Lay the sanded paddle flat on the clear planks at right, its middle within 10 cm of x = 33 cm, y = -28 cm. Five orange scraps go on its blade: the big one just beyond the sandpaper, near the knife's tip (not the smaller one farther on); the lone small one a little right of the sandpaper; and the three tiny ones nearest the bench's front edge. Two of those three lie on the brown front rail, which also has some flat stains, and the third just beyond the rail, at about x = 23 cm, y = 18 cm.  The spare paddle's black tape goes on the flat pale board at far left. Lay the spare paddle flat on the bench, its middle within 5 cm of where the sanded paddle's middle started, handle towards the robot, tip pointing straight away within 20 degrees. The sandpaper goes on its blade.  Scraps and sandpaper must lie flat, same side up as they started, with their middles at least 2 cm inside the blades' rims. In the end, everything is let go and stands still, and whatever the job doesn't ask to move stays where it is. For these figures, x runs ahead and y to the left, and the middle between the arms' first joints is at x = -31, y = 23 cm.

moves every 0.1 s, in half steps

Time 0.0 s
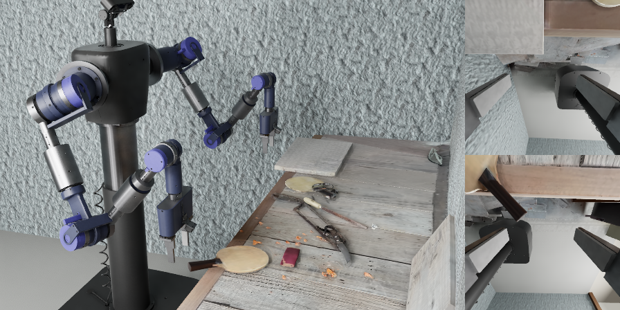C520 R460700588503600501467502406090e400685599 L540698809500600501465501406090e489684834

R517504511500484494495
R533508526500468489495
R551514541501450480487
R565518551501434474488
R568518554499432475485
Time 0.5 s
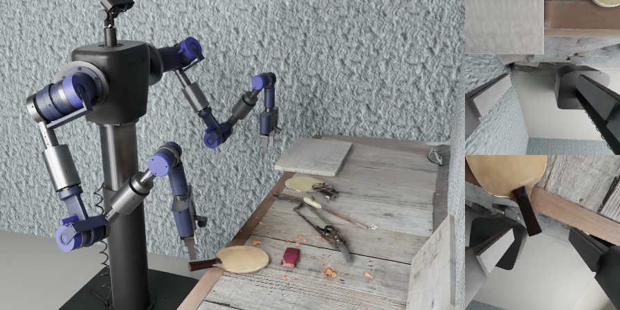C520 R472702595520598504508503400072e397686599 L540698809500600501465501406090e489684834

R566518553499436475489
R546514539501454480492e482500485
R529510526500470489495e488498485
R514506514501486496500
R503504508
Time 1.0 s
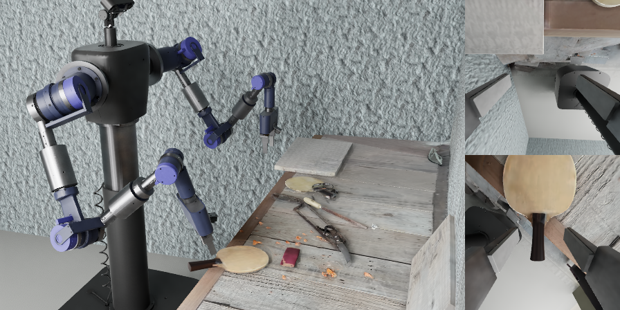C520 R481704602530595511538499407061e393686597 L540698809500600501465501406090e489684834

R499502504
R500502506
R500504506
R500504506
R499502504
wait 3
R492518501496500512495
R484538502491502522495
R486548503490502520494
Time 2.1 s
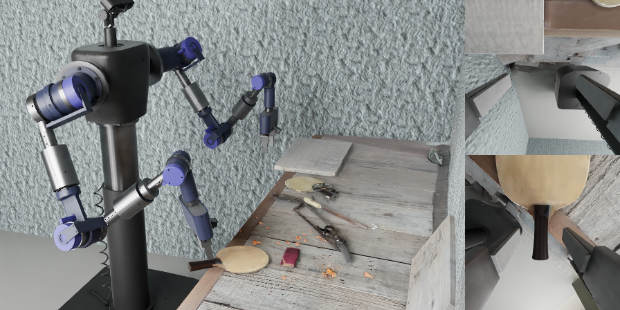C520 R479710603520598508538500407056e395686597 L540698809500600501465501406090e489684834

R488556502492500518495
R494550502495500510500
R498540501
R500520500500500500460
R498506501501500502460
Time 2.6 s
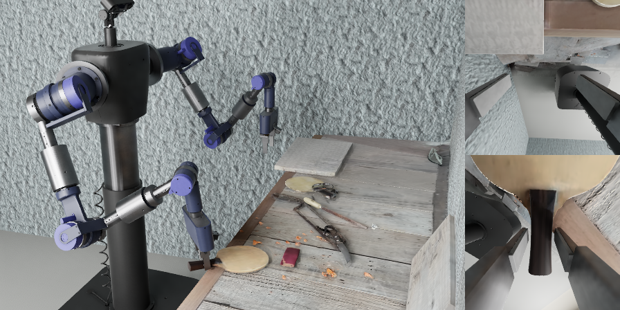C520 R478719603514599505537499407034e394687598 L540698809500600501465501406090e489684834

R500500500500500500465
R500500500500500500467
R500500500500500500467
R500500500500500500467
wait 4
R500490500
R501482497
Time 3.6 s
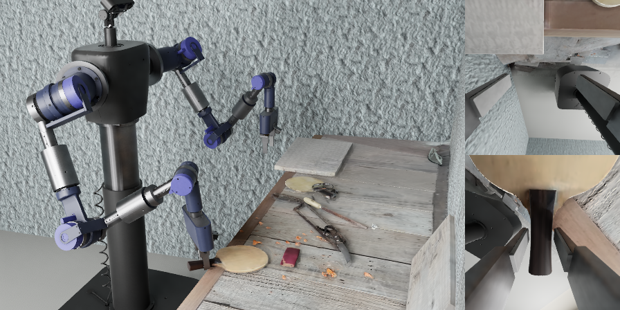C520 R477719603513599505537500407034e394687598 L540698809500600501465501406090e489684834

R504472488
R507466478
R508474476
R509482478
R506490487
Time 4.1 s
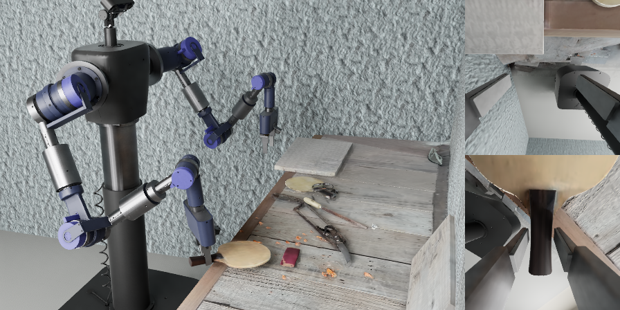C520 R479713598513599505537500407034e398685595 L540698809500600501465501406090e489684834

R502496495
hold
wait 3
R505498483500508500490
R509496467500516500490
R518494438500530500490
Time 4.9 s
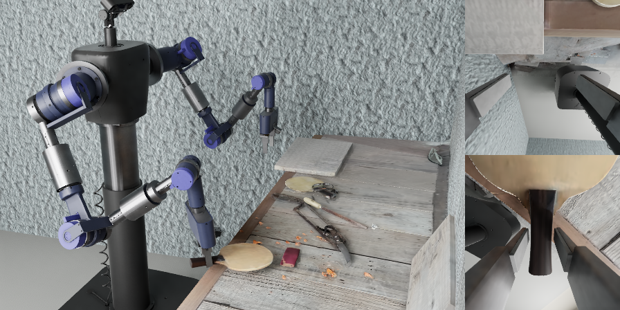C520 R481712593513599504529500404034e400683594 L540698809500600501465501406090e489684834

R526492418500542500490
R533488399500550500490
R536486387500554500490
R529500404499548498490
R524514425499540498490
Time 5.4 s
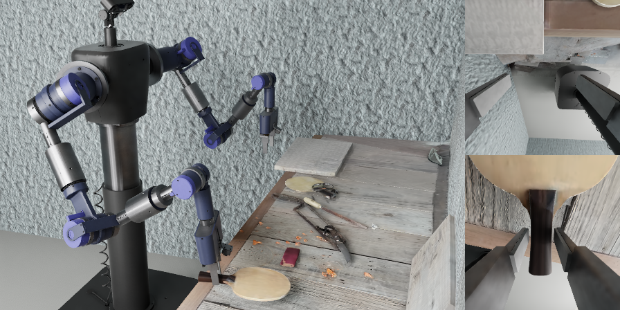C520 R488711568514599497485500401034e406679590 L540698809500600501465501406090e489684834

R512534457500522500490
R507546483
R501536496
R500520500
R500512500
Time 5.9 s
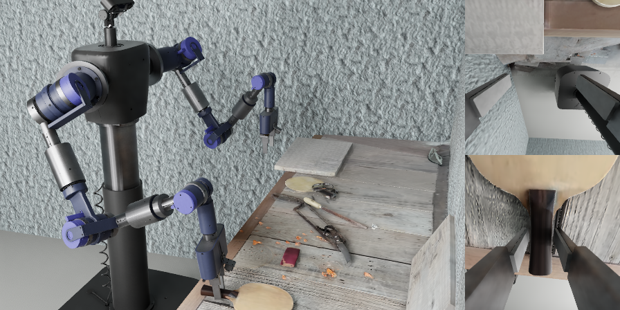C520 R490718563514599497478500402033e405679590 L540698809500600501465501406090e489684834

R500508500
R500504500500500500518
R500504500500500500518
R500502500500500500512
hold
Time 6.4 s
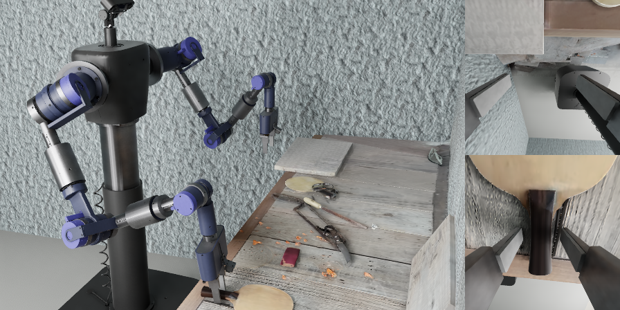C520 R490719563514599496478500402051e406679590 L540698809500600501465501406090e489684834

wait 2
R501484502
R501466502
R517446511
R537432519
R572450540498502494494
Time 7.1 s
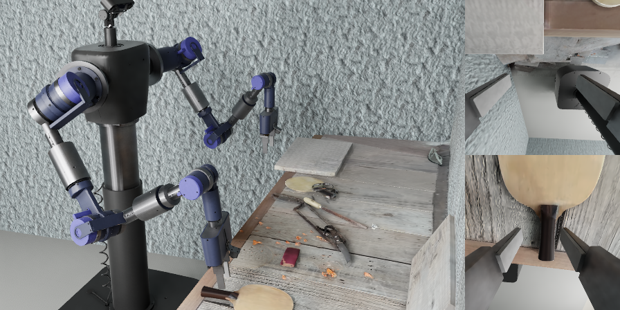C520 R495708567515599496478499402049e413676591 L540698809500600501465501406090e489684834

R597474556497504492494
R607486566500504494493
R609488565500504494494
R607492566498504494494
R607492566498504494495
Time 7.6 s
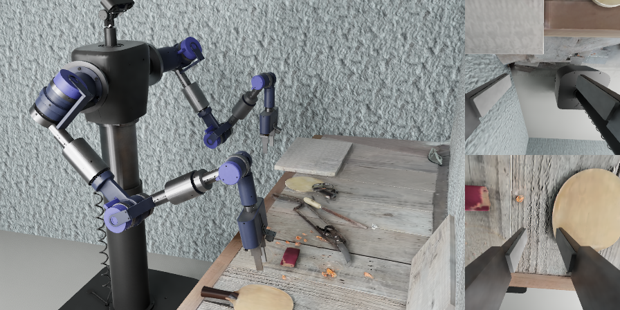C520 R522706583520598494474500404038e431669602 L540698809500600501465501406090e489684834

R587508552498502494495
R566526540501502496500
R533532520
R509530507
R501516502
